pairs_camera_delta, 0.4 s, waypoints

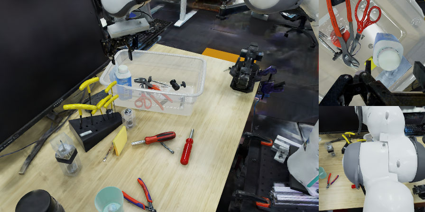R -145 -179 950, 1 75 66, -88 32 -34, 66. Camera 690, 0 -74 -67

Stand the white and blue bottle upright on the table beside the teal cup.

position x=-1 y=+28 z=+26 rotation rx=+0.7 ry=-0.3 rz=+0.6 grip=-1
